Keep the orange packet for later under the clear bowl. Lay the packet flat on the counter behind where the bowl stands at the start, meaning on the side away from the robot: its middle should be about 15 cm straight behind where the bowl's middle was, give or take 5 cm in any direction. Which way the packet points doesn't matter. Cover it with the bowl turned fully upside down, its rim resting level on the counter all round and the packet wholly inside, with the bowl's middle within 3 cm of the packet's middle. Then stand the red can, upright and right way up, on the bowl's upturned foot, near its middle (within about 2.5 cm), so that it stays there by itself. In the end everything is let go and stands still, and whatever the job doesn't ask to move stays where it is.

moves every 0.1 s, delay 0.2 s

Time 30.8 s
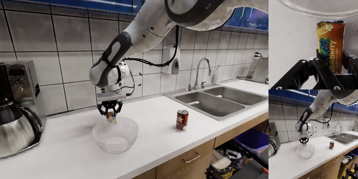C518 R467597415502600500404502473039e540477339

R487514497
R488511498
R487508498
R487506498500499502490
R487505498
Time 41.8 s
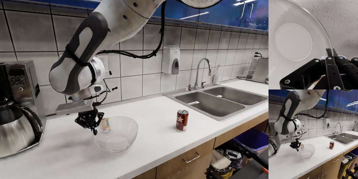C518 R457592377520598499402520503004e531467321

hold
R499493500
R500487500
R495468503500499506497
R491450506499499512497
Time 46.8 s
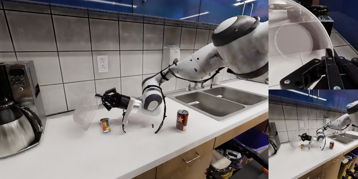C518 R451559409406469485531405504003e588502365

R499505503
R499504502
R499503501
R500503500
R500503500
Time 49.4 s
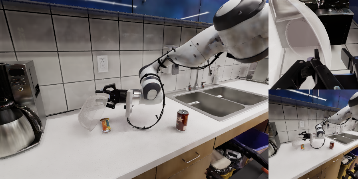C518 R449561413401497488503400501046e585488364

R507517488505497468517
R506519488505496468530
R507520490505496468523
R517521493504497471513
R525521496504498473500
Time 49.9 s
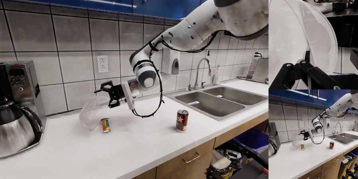C518 R449566412406532488468405497079e578472359

R538522498502498483500
R547523499501498492500
R552528499499498503500
R554532499499497512500
R540525496499497513500
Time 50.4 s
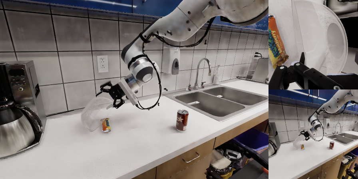C518 R457573413416553490447415494088e573466355

R531528496499497515500
R521529495499498516500
R511522494500498514500
R508521496500498512500
R507519499501498511500
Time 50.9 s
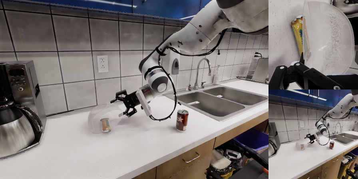C518 R471583414410543488457410496088e583472360

R504512501501498509500
R506510501501499507500
R509511501502499505500
R508509500502498504500
R511509499502498503500
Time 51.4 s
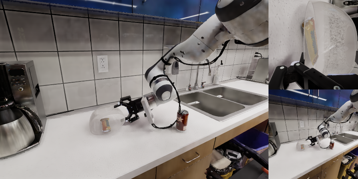C518 R474589414407535487465406498088e587479363

R513509498502498502500
R513508498502498501500
R514507497502498500500
R515507496502497500500
R515507495502497499500
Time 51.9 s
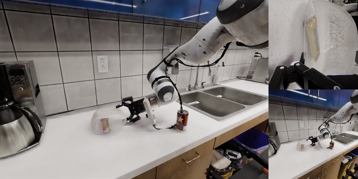C518 R476590415407534488466406498088e589480363

R517507494502497499500
R516506493502496499500
R514506492502496499500
R512506491502496499500
R510506490502496499500
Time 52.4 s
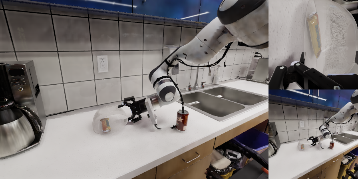C518 R479590417406534489466406499088e590480363

R510505490502496499500
R510505490502496499500
R509505490502496499500
R508505493501497499500
R506504495
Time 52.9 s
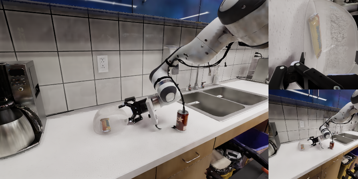C518 R480591416407533488467406497088e590480363

R504503496
R501503497
R500503498
R499503499
R499503499
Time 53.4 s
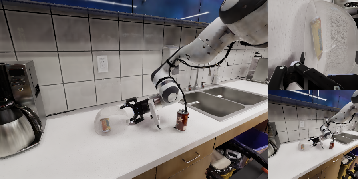C518 R481591414407534486467406496088e591480363

R499503500
R499503500
R499500500500500502500
R498496500500500506500
R493496499499501507500
R488495499499501509500
R480495500499502508500
R473495501499502507500
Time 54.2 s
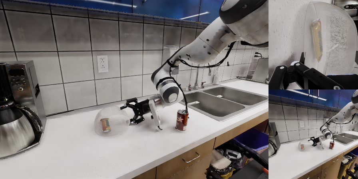C518 R482591413407533485468406495088e591480363

R468494503499503507500
R466493506499503506500
R469492510499504506500
R473491514499505506500
R482491517499506505500
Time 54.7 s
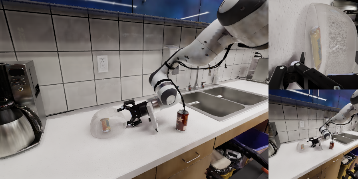C518 R477592409407531482469405494088e590481363

R488492518499506505500
R496492519498506504500
R501493520498506504500
R506494520499506503500
R507494519499505503500
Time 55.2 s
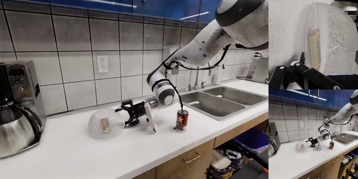C518 R475592409407531482469405494088e588482363

R507494516499504502500
R503493513499504502500
R503493511499503502500
R504493510499503501500
R506494510
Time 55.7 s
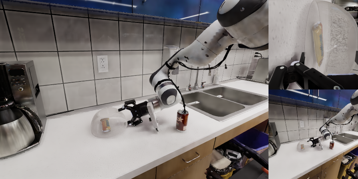C518 R479593412406532485469405494088e590482364

R507494510
R505494509
R503493508
R501493507
R499493506
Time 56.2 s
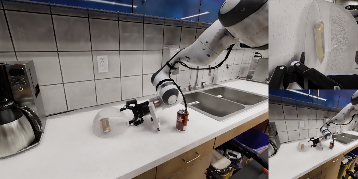C518 R481593413407532485468405495088e591482364

R499493506
R499492506
R499492506
R498493505
R496493504
R495493503
